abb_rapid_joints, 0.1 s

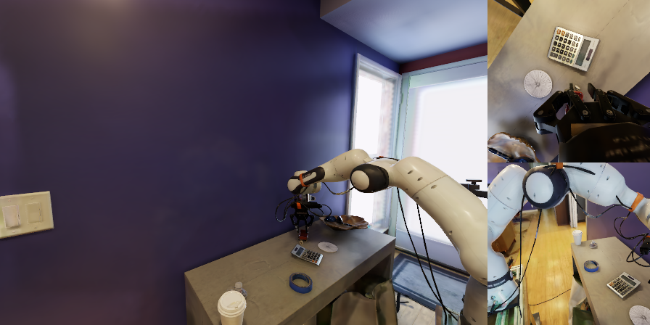R joints -19 50 -7 -69 10 109 32, 658 -266 92, -14 14 -98, 86 51 -4, 41. Camera 135 740 636, 70 -71 -13, -71 -70 -1
MoveAbsJ [-18.9,50.3,-6.9,-69.1,10.0,109.2,32.2], vmax, fine, tool0;
g_MoveTo 41.2;

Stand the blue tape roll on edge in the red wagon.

MoveAbsJ [-18.0,45.3,-5.7,-77.2,9.0,107.6,28.0], vmax, fine, tool0;
g_MoveTo 41.7;
